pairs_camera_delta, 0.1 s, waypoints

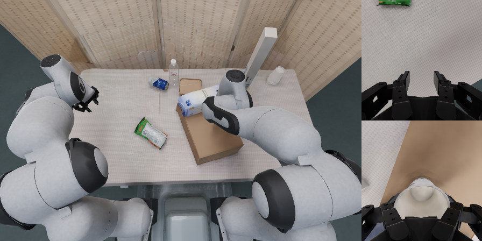R 199 -32 984, 1 40 92, -73 63 -27, 64. L -441 -73 945, 1 40 92, -55 77 -33, 40. Camera 1062, -1 -40 -92

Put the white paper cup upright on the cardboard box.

R: position x=-1 y=+3 z=+0 rotation rx=-0.1 ry=-0.2 rz=-0.1 grip=-1 | L: position x=+0 y=+0 z=+0 rotation rx=+0.2 ry=-0.4 rz=-0.4 grip=-1
